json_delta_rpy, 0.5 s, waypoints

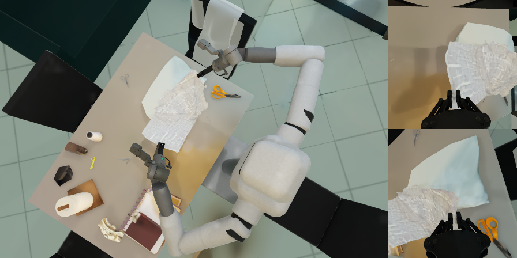R 473 -285 194, 45 31 -84, -22 -87 -45, 9. L 453 134 188, 38 -38 -84, 4 -90 43, 9. Camera 266 107 1356, 7 -11 -99, -85 -53 0

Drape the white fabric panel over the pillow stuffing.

{"right": {"position": {"x": 57.3, "y": -44.1, "z": 5.4}, "rotation": {"roll": -1.2, "pitch": -0.6, "yaw": -0.6}, "grip": 0.00}, "left": {"position": {"x": 61.2, "y": -48.1, "z": 4.7}, "rotation": {"roll": 1.4, "pitch": -0.7, "yaw": -0.9}, "grip": 0.00}}
